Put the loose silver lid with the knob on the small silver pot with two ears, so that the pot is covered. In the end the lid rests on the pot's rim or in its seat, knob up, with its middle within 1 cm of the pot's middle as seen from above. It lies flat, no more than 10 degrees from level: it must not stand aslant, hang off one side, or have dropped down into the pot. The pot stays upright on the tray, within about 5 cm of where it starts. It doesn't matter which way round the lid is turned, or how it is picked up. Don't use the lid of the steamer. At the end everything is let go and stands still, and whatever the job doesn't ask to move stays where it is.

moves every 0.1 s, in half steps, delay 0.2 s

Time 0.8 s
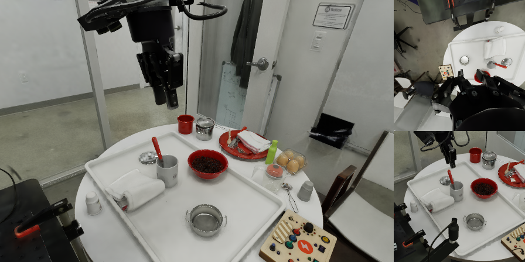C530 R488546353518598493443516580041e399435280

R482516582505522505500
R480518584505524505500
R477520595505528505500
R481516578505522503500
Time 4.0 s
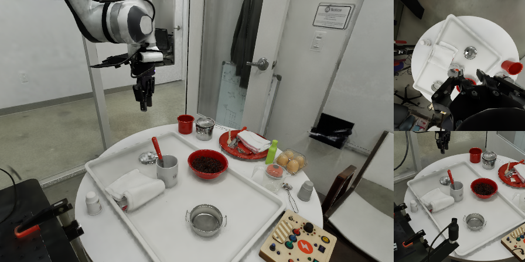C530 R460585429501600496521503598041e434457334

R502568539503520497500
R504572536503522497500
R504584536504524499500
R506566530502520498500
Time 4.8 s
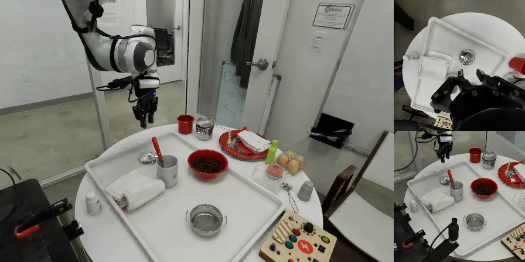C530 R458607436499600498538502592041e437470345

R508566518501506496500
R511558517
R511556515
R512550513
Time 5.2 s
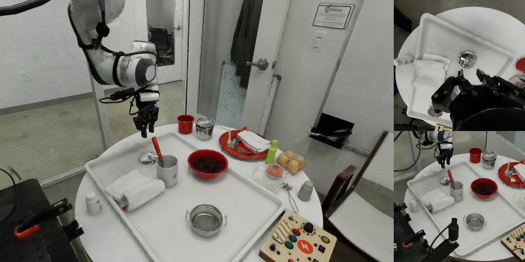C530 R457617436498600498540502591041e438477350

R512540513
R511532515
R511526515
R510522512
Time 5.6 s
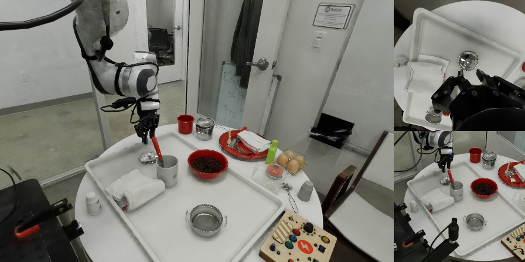C530 R458624436498600498541502591041e439482352

R510522510
R510520510
R510520510
R510518510
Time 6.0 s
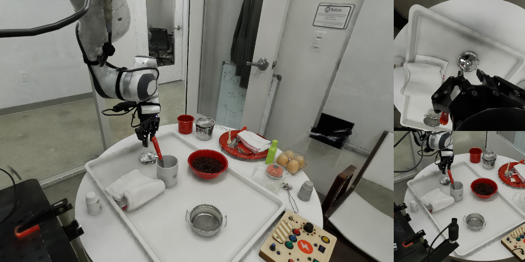C530 R458628437498600498541502591041e439484353

R510512510
R510506510
R510502510
R510500510
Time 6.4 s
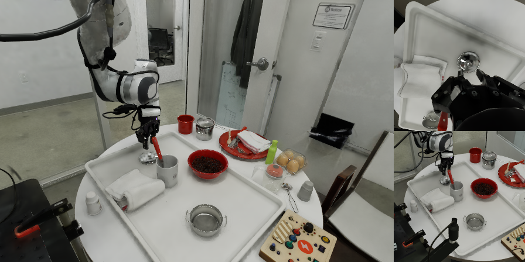C530 R458630437498600498541502591041e439486354

R507500508
R503502505
hold
hold
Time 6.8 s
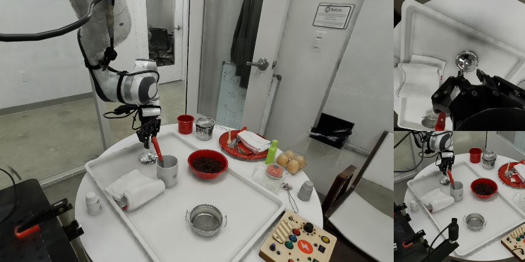C530 R459630438500600499541501591041e439486354

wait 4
R487514503
R476526507
R476526507
R484534507
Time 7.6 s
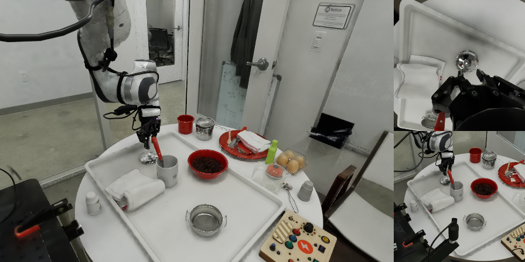C530 R458631438500600499542501591041e438488355

R495536505
R501536504
R503534503
R503530505
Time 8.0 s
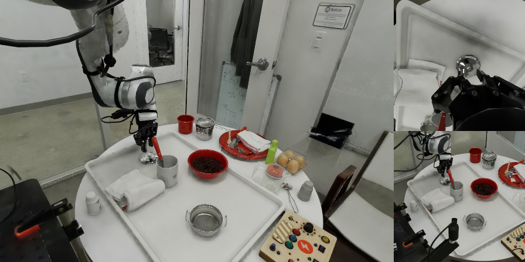C530 R456636439500600499541501591041e438491356

R501520504
R501516504
R501516504
R501516504
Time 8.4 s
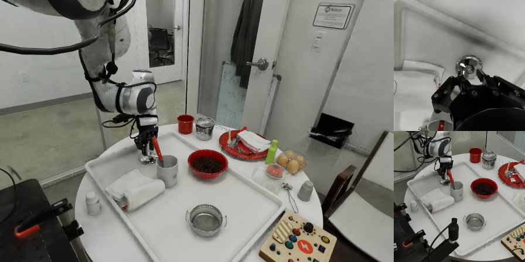C530 R456640439500600499542501591041e438494357

R500518502
R500514502
R500508502
R502504502
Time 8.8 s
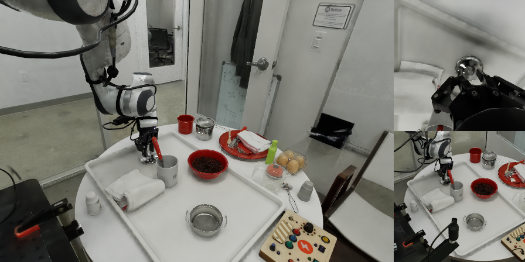C530 R456642439500600499542501591041e438496358

hold
hold
hold
hold
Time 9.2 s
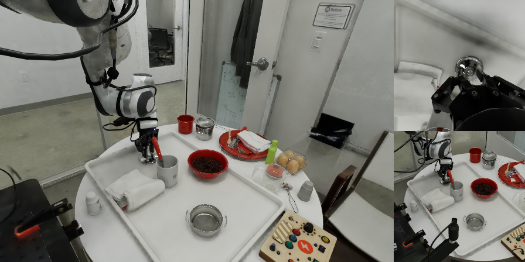C530 R456642439500600499542501591041e438496358

hold
R498500500500498500460
R498500500500498500460
R500500500500500500460
R500500500500500500469
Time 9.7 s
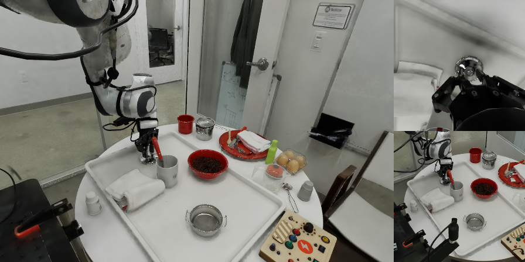C530 R456643439500600499541501591030e438497358

R500500500500500500478
R500500500500500500484
R500500500500500500484
R500500500500500500484
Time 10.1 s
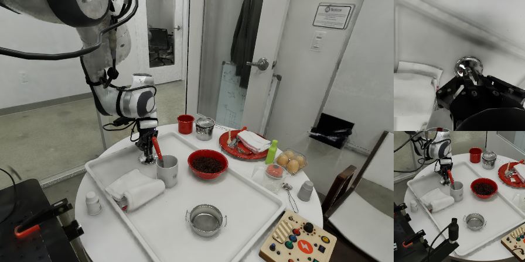C530 R456642439501600499541501591016e438496358

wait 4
R503474505
R508450510
R520416523
R530386531
R544366532
R555356530495498505490
R564360514496498507490
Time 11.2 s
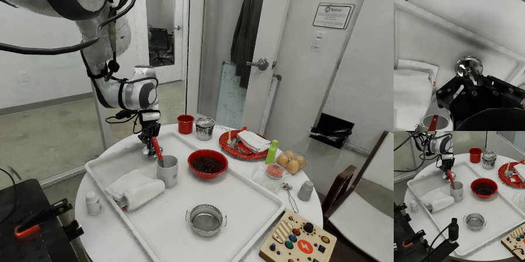C530 R461631445503600501542498591016e438492357

R570368499496498509490
R575386465496498509490
R577398439498498510490
R563424420497498512490
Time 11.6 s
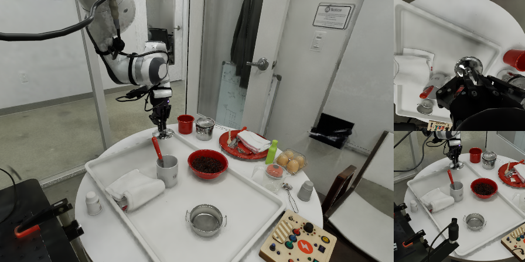C530 R474612449505600500542498591016e440484353

R545442405497496512490
R530454398495496511490
R519464396498496510490
R514468397500496510490
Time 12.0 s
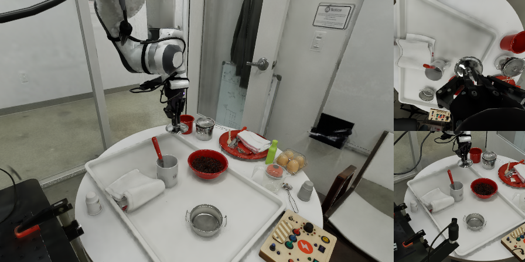C530 R488604439504600499543499590016e444477347

R512472396500496508490
R513476394502496509490
R513480392503496507490
R513482392503498507490
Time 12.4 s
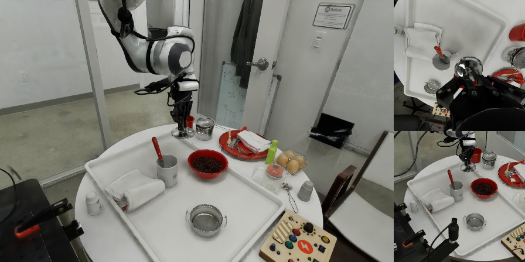C530 R494602426503600498542501591016e447471340

R512484390503498507490
R512486390503498507490
R513488392503496505490
R513492392503496505490
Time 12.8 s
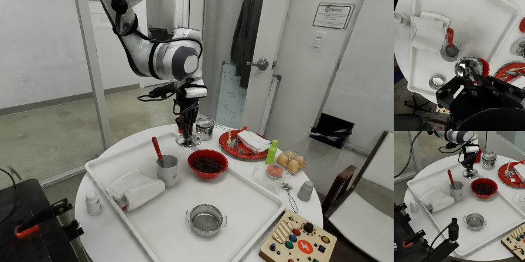C530 R499603412502600498542501591016e449466334

R511494392
R511496394
R510498396
R510500396
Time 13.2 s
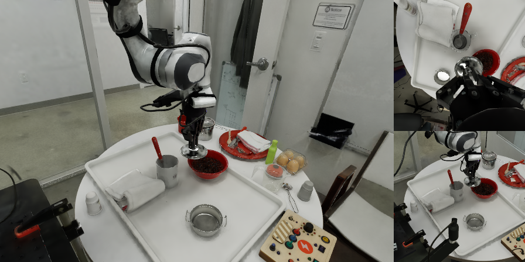C530 R504605398502600498542501591016e451463329

R510500398
R510504400
R512508400
R511510402
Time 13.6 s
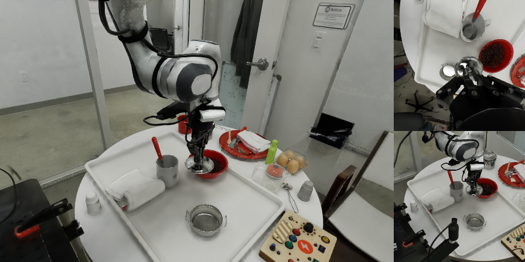C530 R509607384501600498542501591016e453461324

R512516406
R514522409
R512528415
R505520442
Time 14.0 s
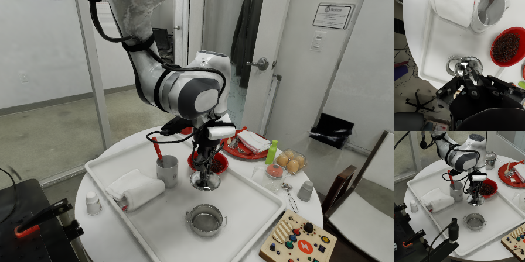C530 R514611370501600498542501591016e456461320

R504530456
R501536467
R500540471
R502540474
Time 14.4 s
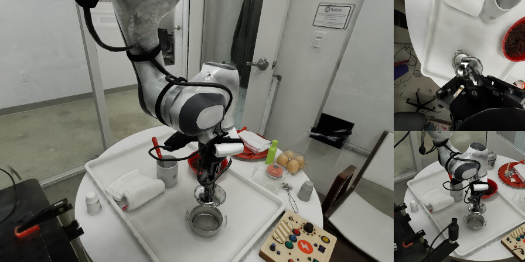C530 R516616362501600498542501591016e459462318

R500530480
R501526486
R502522492
R501520496
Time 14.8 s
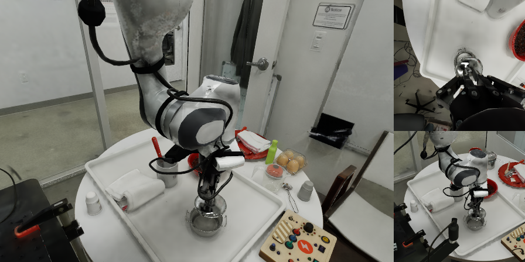C530 R517621359501600498542501591016e462465318

R502520498
R502520498
R503520497
R503518497
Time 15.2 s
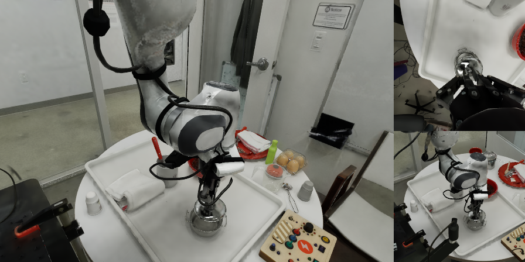C530 R517624358501600498542501591016e463467319

R500512498
R500506498
hold
hold
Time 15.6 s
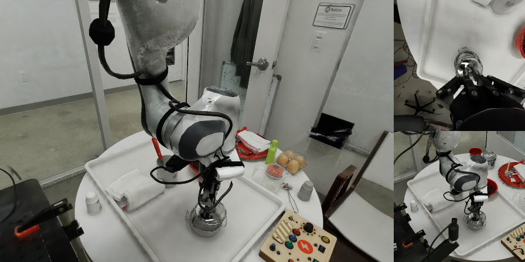C530 R517626358501600498542501591016e464469319

hold
hold
hold
hold
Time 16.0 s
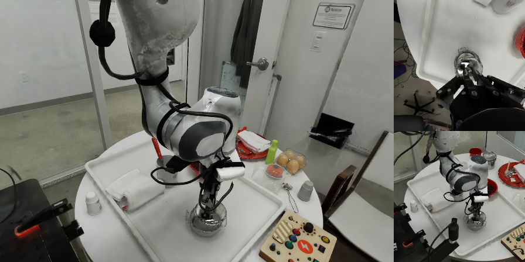C530 R517626358500600499541501591016e464469319

R495500503
R495500505
R495500503
R496500501
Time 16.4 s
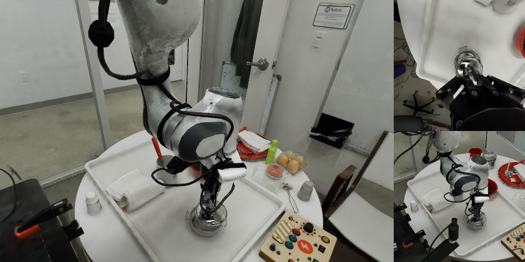C530 R517626358500600499541501591016e465469319

hold
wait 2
R489514502
R483530504
R483540504
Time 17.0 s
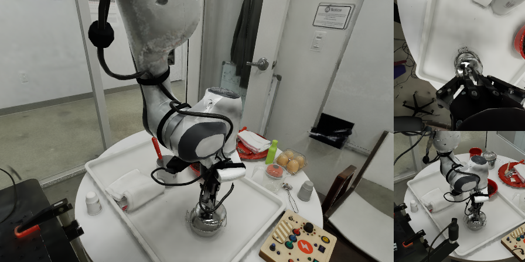C530 R517626358500600500541500591016e465470319

R489544504
R495538505
R501528504
R507516508
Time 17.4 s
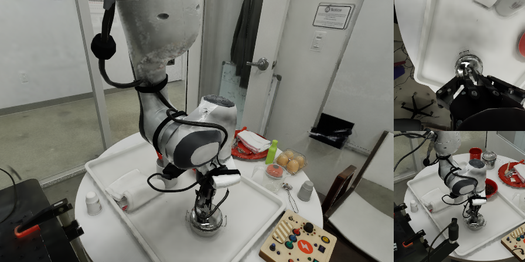C530 R514632358499600500540500591016e466472320

R511508506
R511504506
R507504506
R507504504
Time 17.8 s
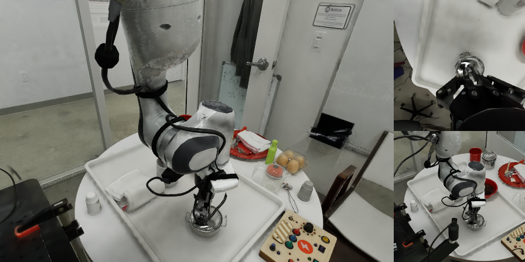C530 R514634358499600501540500591016e467474321

R507504504
R505504503
R506504501
R504502499496502499526
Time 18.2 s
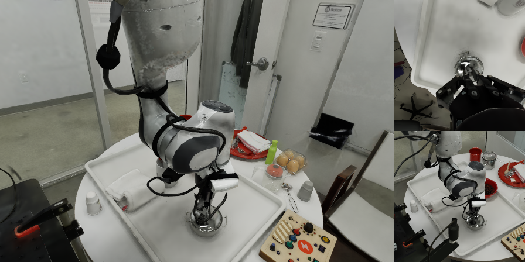C530 R514634359500600500540500592016e467474321

R502500498498502500526
R500498498498502500526
R498498498500502502518
R497498497500502502510
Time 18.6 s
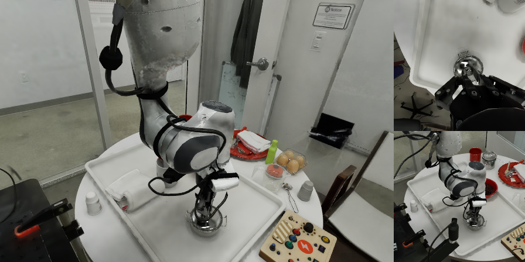C530 R515634359500600500541500591031e467475322

R497498497
R497498497
R498498498
hold
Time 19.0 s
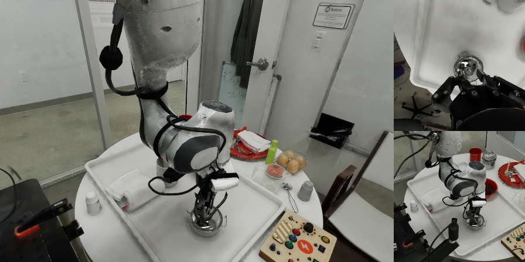C530 R515634359500600499541501591042e467475322

hold
hold
hold
hold
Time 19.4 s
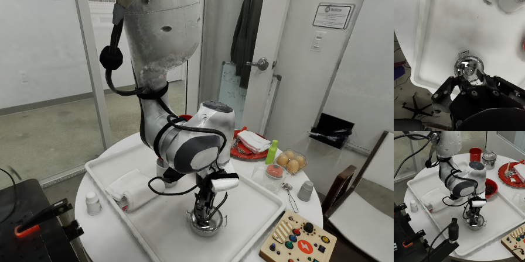C530 R515635358500600499542501591042e467475322

R498474502
R497450503
R498414502
R494388499
R489386495
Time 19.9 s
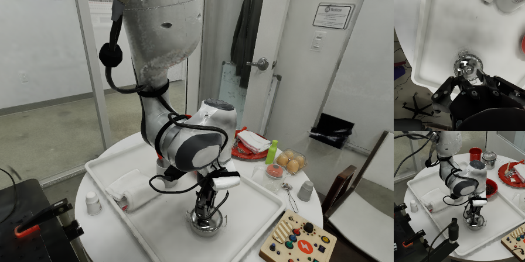C530 R516631359500600499542501591042e465472321

R484396490
R480430489
R480462487
R482484490
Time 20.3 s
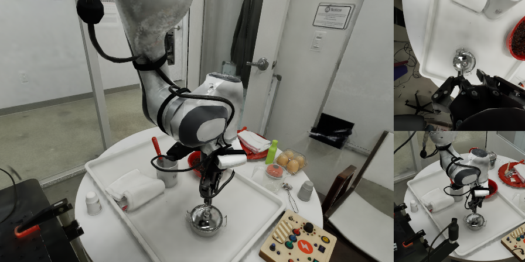C530 R517616360500600499542501591042e460463317

R486496491
R487498493
R491496496
R492496498
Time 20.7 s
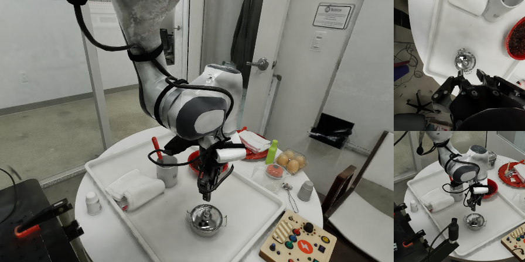C530 R516615359500600499543501590042e458461316

R496494499
R500496500
hold
hold
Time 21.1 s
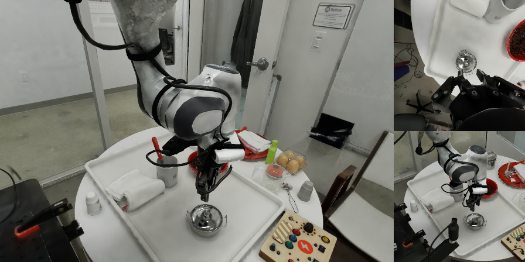C530 R515614358499600499542501591042e458460316

hold
hold
hold
hold
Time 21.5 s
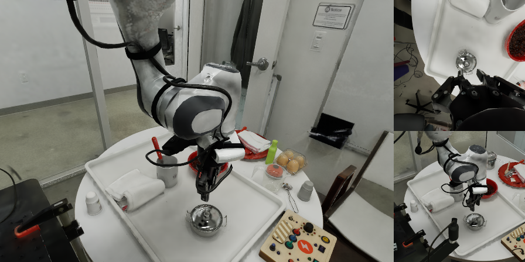C530 R515614358499600499541501591042e458460315

hold
hold
hold
hold
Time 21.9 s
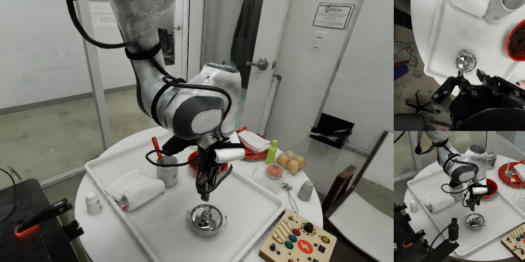C530 R515614358500600499541501591042e458460315

hold
hold
hold
hold
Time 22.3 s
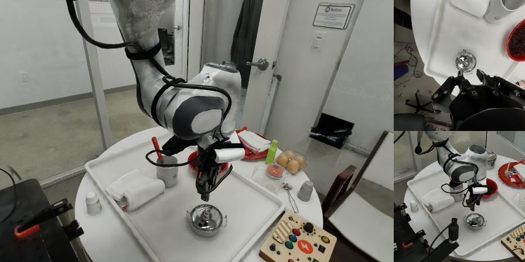C530 R515614358500600499541501591042e458460315

hold
